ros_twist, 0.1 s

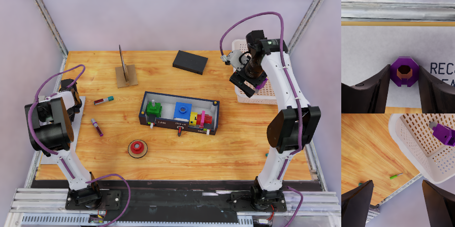R 391 -295 206, 25 -2 -97, 75 -62 21, 73. L 322 494 31, -1 70 -72, 100 2 1, 40. Camera -171 17 974, 50 1 -87, 1 -100 0

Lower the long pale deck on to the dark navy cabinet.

right_twist: {linear: {x: 0.000, y: 0.000, z: 0.000}, angular: {x: 0.00, y: 0.00, z: 0.00}}
right_gripper: {position: 0.073}
left_twist: {linear: {x: -0.002, y: -0.023, z: 0.101}, angular: {x: -0.06, y: 0.01, z: -0.07}}
left_gripper: {position: 0.000}
